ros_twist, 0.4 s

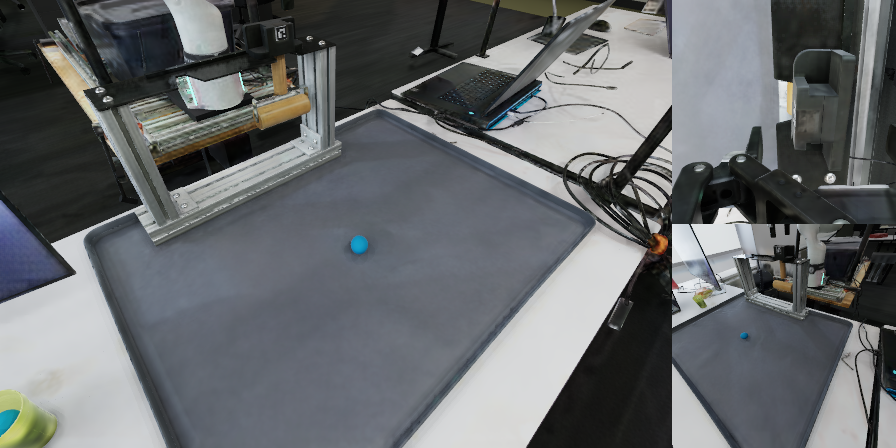R 364 -12 346, 0 0 -100, -100 3 0, 88. Camera 920 -361 487, -52 47 -72, 66 75 1

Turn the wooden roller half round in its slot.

twist: {linear: {x: 0.004, y: -0.001, z: -0.045}, angular: {x: 0.01, y: 0.00, z: -0.03}}
gripper: {position: 0.088}
